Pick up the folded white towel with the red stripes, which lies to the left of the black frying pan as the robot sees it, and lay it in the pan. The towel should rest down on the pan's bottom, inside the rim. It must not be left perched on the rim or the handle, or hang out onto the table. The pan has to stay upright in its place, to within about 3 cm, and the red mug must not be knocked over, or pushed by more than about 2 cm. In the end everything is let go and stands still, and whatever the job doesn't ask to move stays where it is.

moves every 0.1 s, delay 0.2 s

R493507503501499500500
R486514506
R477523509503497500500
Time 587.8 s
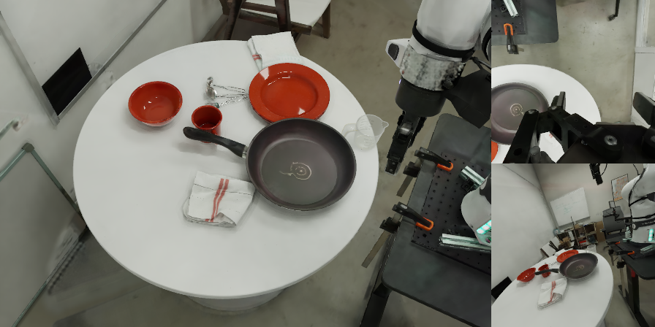C558 R568681365492595470451470418088e692618374

R471529512504496500500
R467533514504495499500
R465534516504495499500
R464533517505495499500
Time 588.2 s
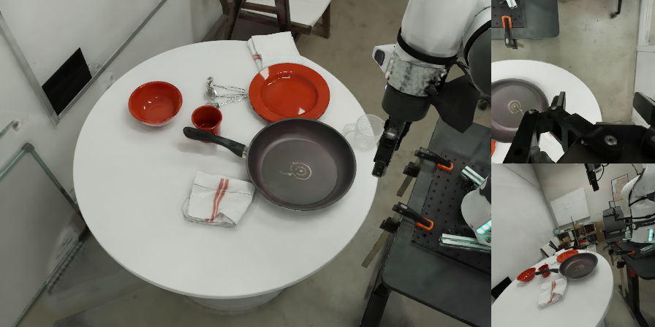C558 R561688367492596472453471417088e686615376

R463532517505495499500
R461529517505495500500
R460528516505494500500
R460528517504494500500
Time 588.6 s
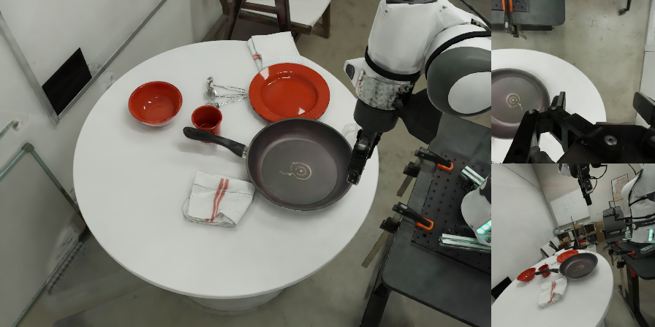C558 R553699371494597475455475414088e674611378

R460528516504494499500
R459528517504495499500
R459528516504495499500
R458529516504495500500
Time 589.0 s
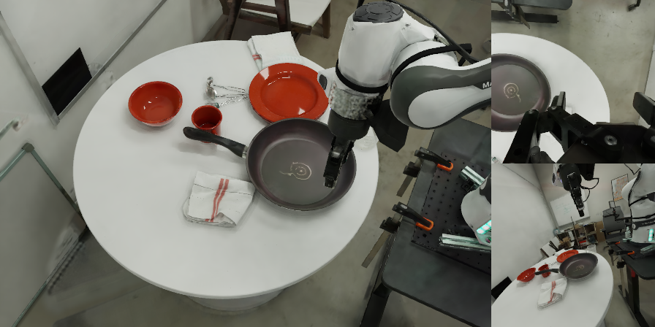C558 R543708375495598478459478411088e661609381

R458529516504495500500
R458529516504495500500
R459529516504494500500
R458529516504494500500
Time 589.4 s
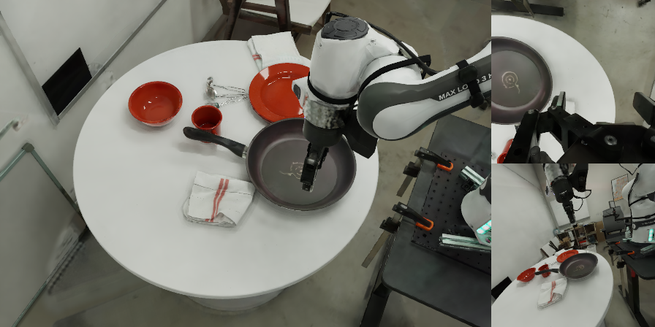C558 R534718379496598482462482409088e648609384

R458530516503494500500
R458530516503495500500
R457530516503495500500
R457530516504495500500
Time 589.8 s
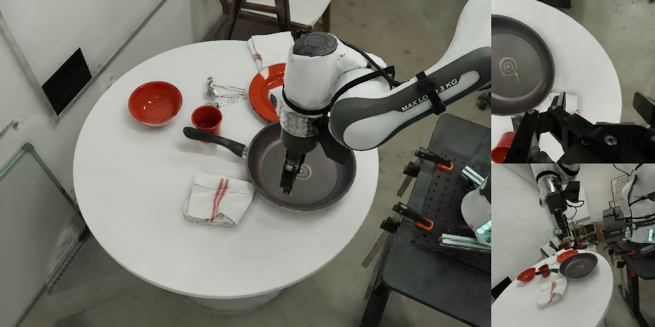C558 R525727383497599486467486407088e635612388

R457530516504495500500
R457530516504496500500
R458531516503497500500
R458532517503497500500
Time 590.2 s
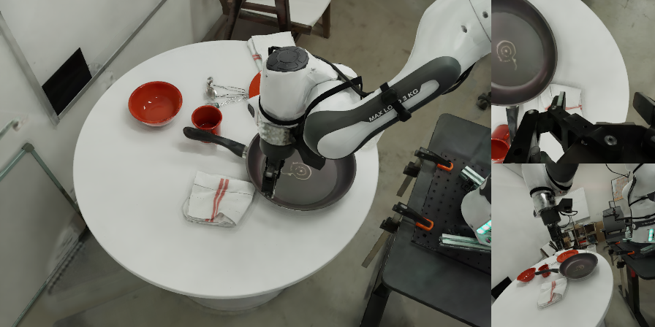C558 R515736386498599489472489405088e622616392

R458532517504497500500
R458533517504497500500
R458533515504497500500
R458534514505497500500
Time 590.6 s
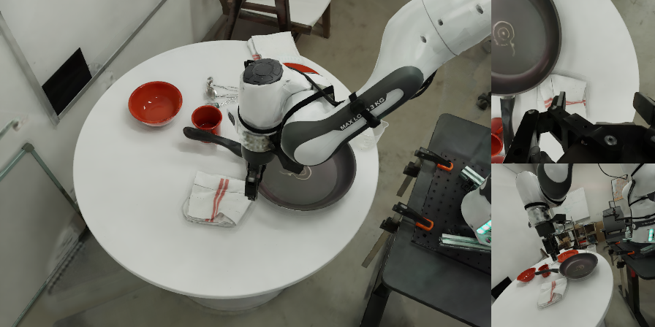C558 R506746391499600492476492403088e611623396

R458535514505497500500
R459536514505497500500
R459536514505497500500
R460536514505497501500
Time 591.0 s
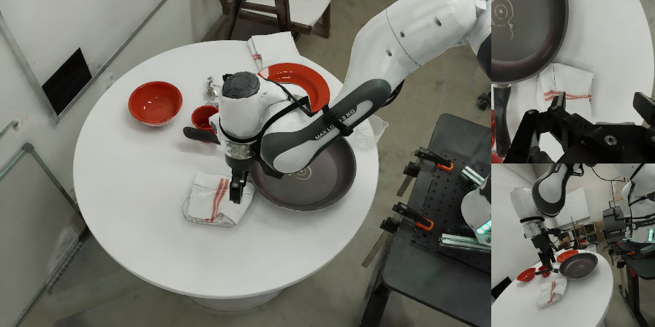C558 R497757394501600495479495402088e601632398

R462534514505497501500
R470525511504498501500
R473520510503498501500
R476517510503499501500
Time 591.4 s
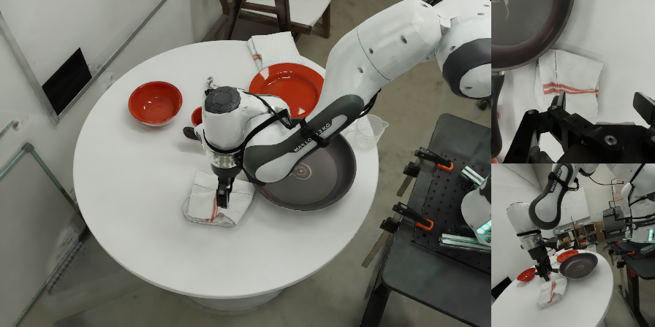C558 R490767397501600498482498402088e592641399

R480510509503499501500
R484508508
R486506507
R487506506
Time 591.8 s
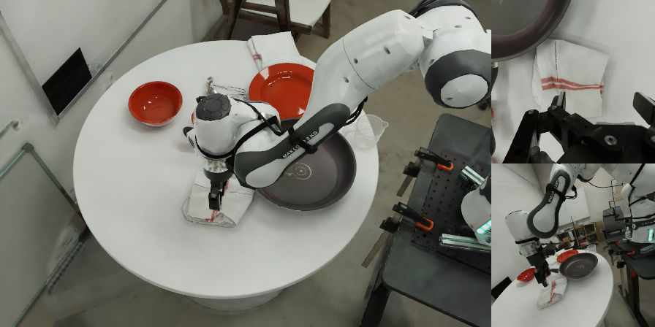C558 R486772398501600498482498402088e589647399

R488506507
R488507507
R488507507
R489504507
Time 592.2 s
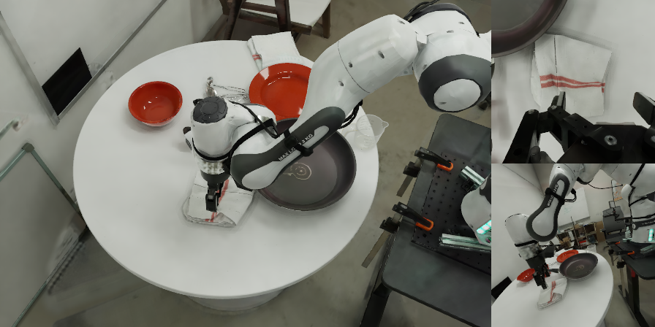C558 R484774398500600498482498402088e587649400

R489504506
R489504507
R489506507
R490507507
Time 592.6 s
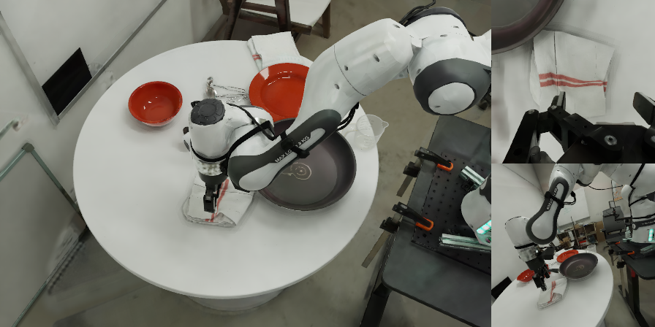C558 R483776399500600498482498402088e586651400

R491505506
R492502506
R493499506
R493498506
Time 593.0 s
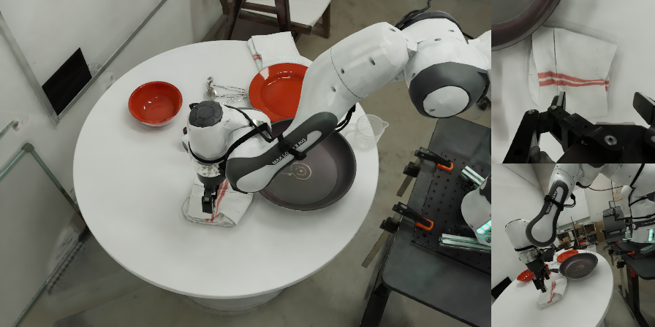C558 R482778399500600498482498402088e585653400

R494497505
R495498504
R498499502
hold
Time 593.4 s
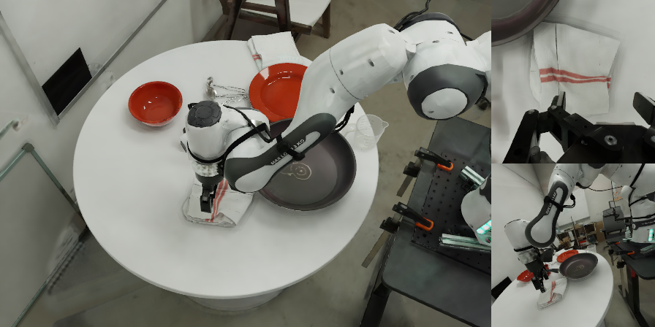C558 R480778400499600500483500402088e584654399

hold
hold
hold
hold
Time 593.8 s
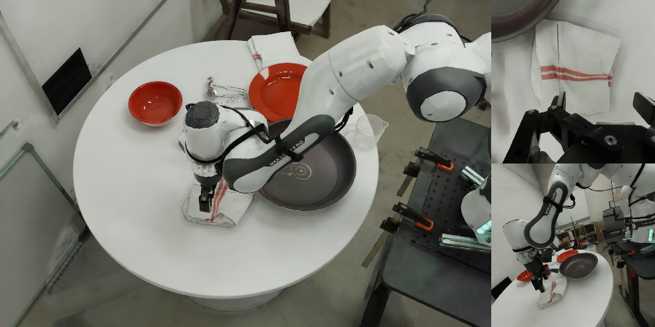C558 R480778401500600501483501401088e584655399

hold
R502508499
R504517498500501500500
R505528497500502500500
R504535497
R501528498500503502500
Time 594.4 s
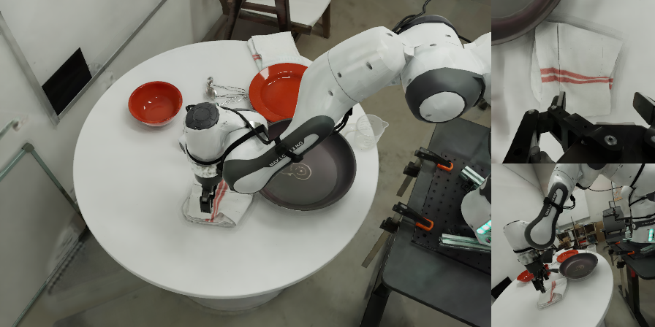C558 R481781400502600500483501401088e583656399

R498525498500503502500
R496521499500503502500
R495516499500503503500
R494514499500503503500
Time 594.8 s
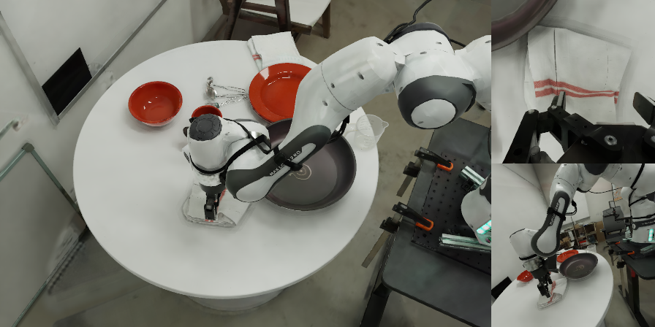C558 R483789400503600500483501401088e582660399

R495512499500503503500
R495511499500503503500
R495510499500503502500
R495511499500503502500
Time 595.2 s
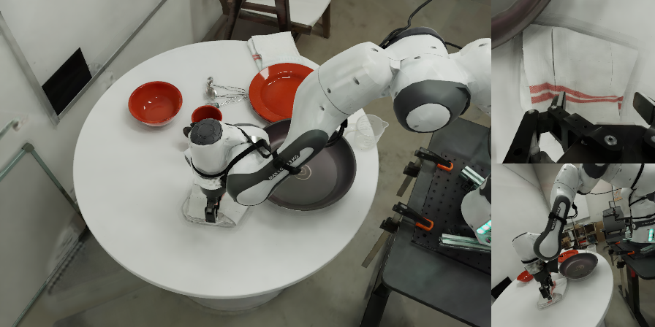C558 R483793400502600500483500401088e581662399

R494511499500502502500
R494511499500502503500
R494512499501502503500
R495512499501502503500
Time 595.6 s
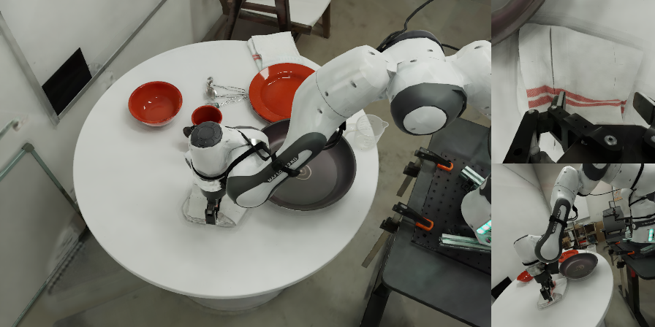C558 R483796400503600500483500402088e580664399

R495509499501502502460
R495506498500503502460
R496505498500503502460
R499507496499503502460
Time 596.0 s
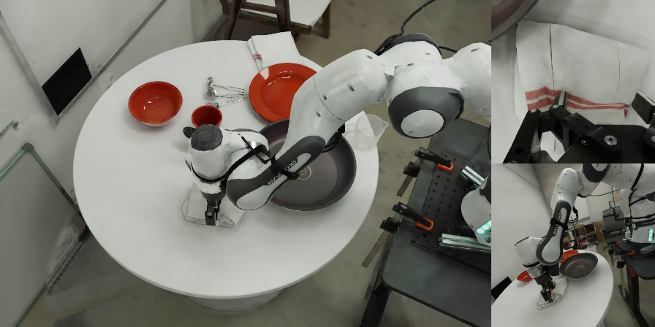C558 R482797401502600501483501401075e579666399

R502510495499503501460
R504511495499502501460
R504511495499502501460
R504511494499502501464
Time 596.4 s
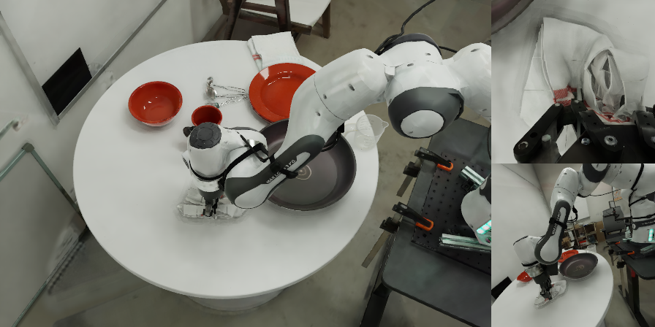C558 R481796401501600501482501402037e579666399

R504511494499502501467
R504511494499502501467
R504511494499502501468
R504511494
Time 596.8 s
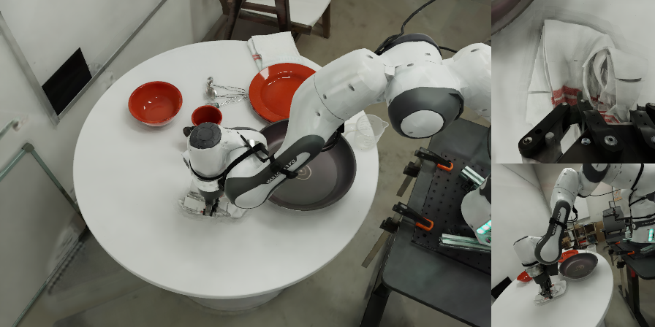C558 R481796401501600501482501402033e579666399

R504511494
R504511494
R504511494
R504511494
R504511495
R504511495
R504511495
R504511495
R504511495
R504511495
R504511495
R504504495
R504497495
R504484495
R504472495
R504455495
R506441495
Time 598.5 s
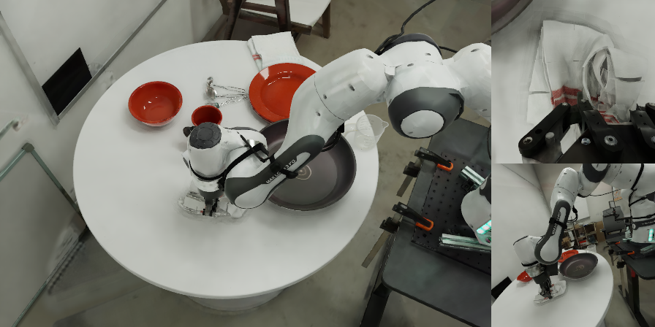C558 R480795401500600501482501402033e580664399

R511430496
R514424496
R523425500498502498490
R530427504498502498490
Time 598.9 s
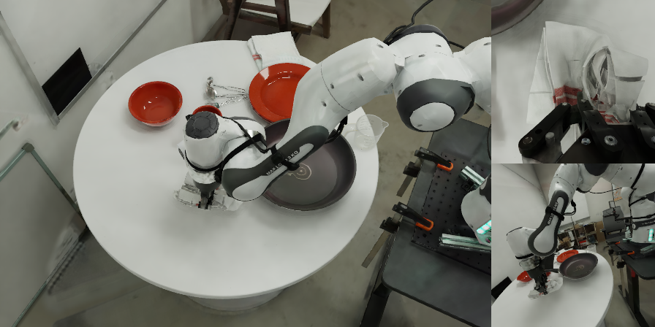C558 R478781401499600502482502402033e583657398

R539438510497502499490
R546447514497501499490
R552460517497500499490
R555468518497500499490
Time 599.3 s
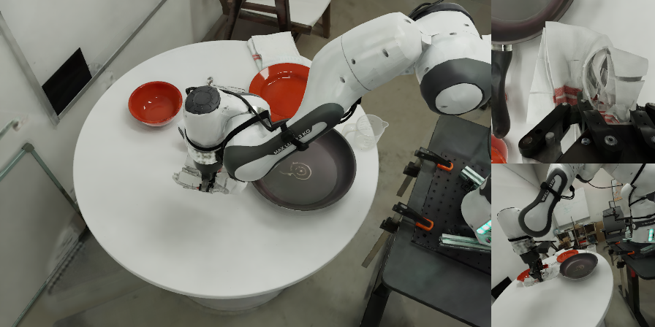C558 R482763405499600503480503402033e590645398

R556477518496500499490
R556482518496500500490
R554486518497499502490
R553488518497499502490
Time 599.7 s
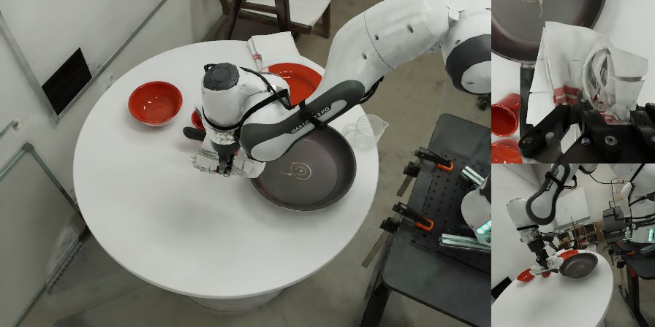C558 R494758412502600503480503402033e597635400

R553489518497499502490
R553489518497500502490
R552489519498500503490
R552489519498500503490
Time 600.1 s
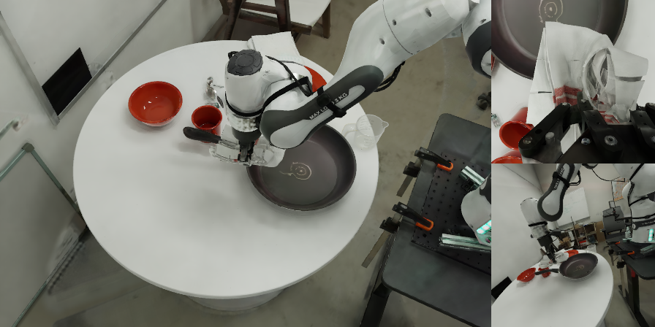C558 R507757420503600502481502402033e604629402

R552491519498500503490
R552492519499500503490
R551497519499500503490
R550501517499500503490
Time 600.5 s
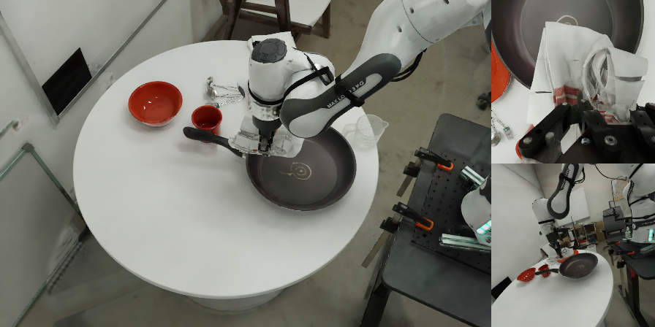C558 R519758427503600501480502402033e611624404

R547510513499500503490
R544517510499500503490
R537525504499500503490
R531530499499500503490
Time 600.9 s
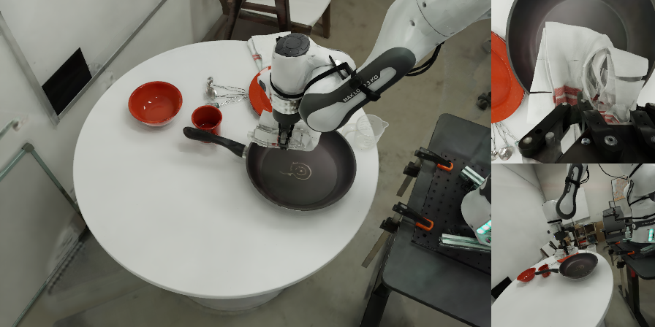C558 R531762433503600501480502402033e615622405

R522535494499500503490
R515539492499499503490
R509540491
R505539491
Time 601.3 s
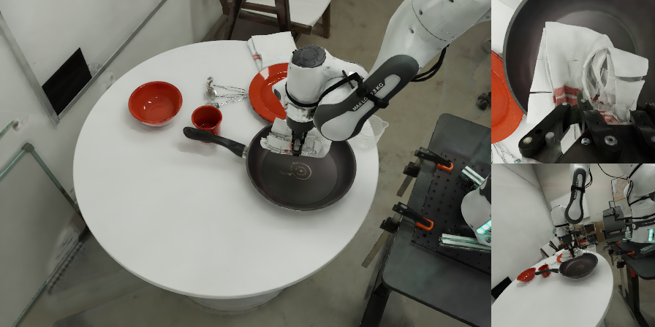C558 R538772432502600500480500402033e613624407

R502527493
R500521494
R499516495
R498512497
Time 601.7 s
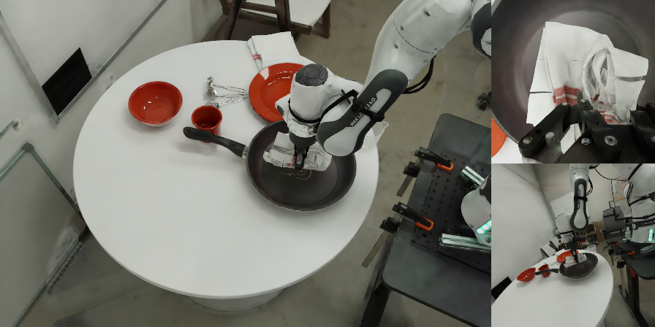C558 R539783429502600499481499402033e607629409

R497509498
R497508498
R496507499
R496506499
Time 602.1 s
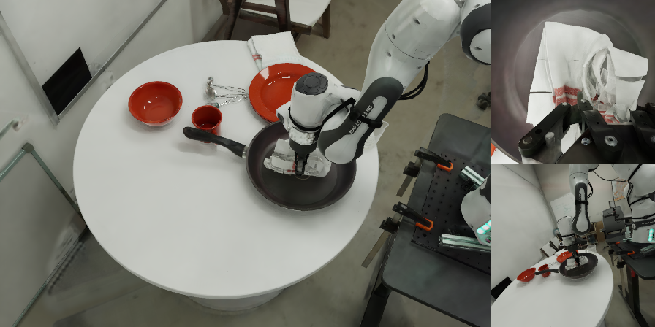C558 R540788428502600499482499402033e605631409

R496506499
R496506499
R496507499
R496507498
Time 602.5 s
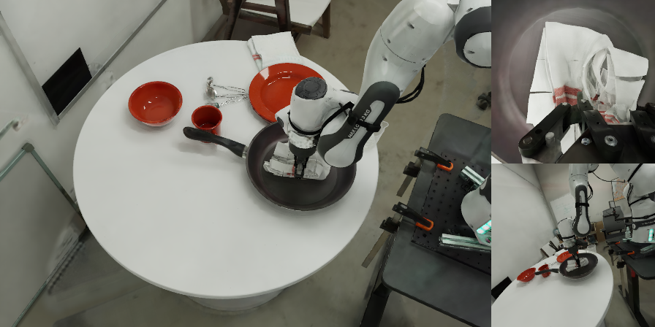C558 R540790427502600499482499402033e603633410

R496507498
R497504499
R497501500
R497500500
